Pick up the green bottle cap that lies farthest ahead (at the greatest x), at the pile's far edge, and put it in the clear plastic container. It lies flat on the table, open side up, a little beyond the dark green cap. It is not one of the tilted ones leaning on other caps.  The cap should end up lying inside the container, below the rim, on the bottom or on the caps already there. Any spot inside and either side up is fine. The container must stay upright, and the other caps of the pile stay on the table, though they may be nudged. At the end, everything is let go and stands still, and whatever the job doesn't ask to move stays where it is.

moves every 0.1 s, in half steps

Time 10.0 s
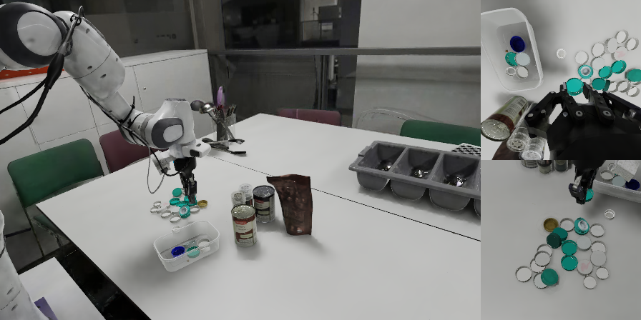C525 R444636472497600497455501589039e395496398

R470476294504488495490
R471484311506488496490
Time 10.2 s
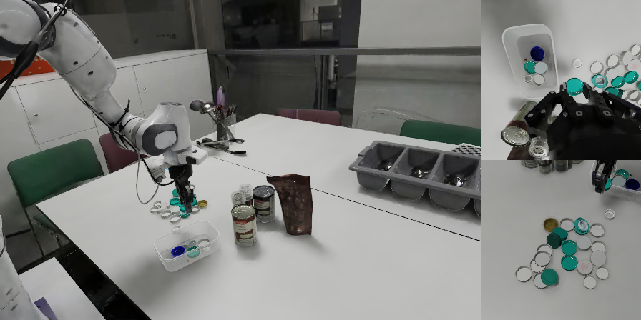C525 R443636457497600497452501588039e393491391

R473488329506488496490
R477502355506490496490
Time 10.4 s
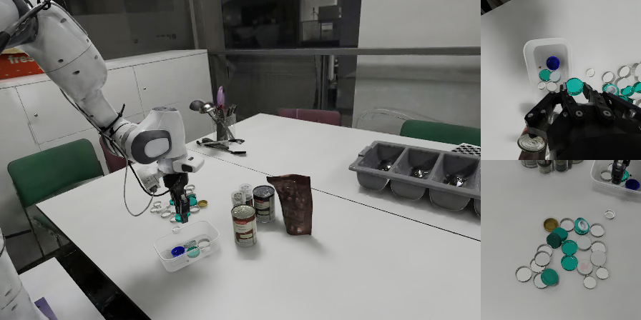C525 R442636445498600497450501586039e391488386

R480516377506492496490
R484534416506496496490
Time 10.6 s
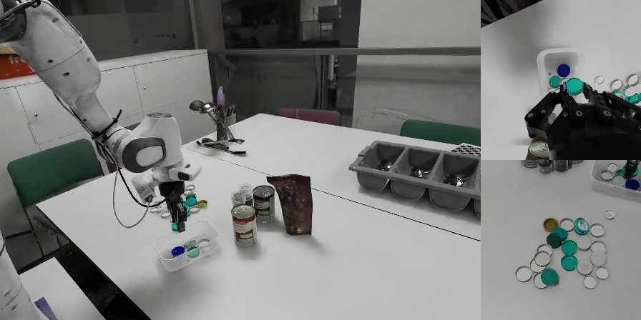C525 R441638437498600497448501586039e391487383

R486550447506498496490
R492554472
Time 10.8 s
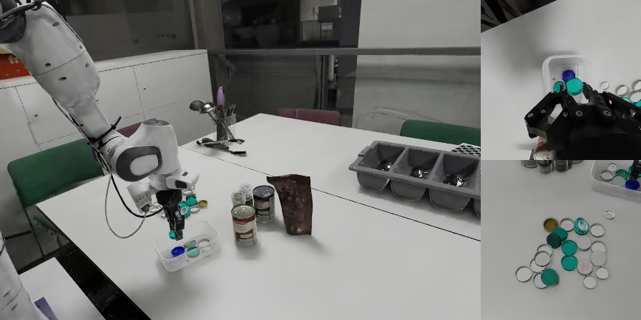C525 R440641433498600498448500585039e391487383

R498560487
R501556496
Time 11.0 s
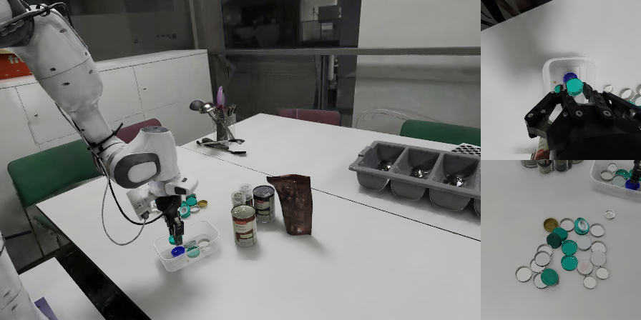C525 R439645432498600499448500585039e393488385

R503552499
R504540501
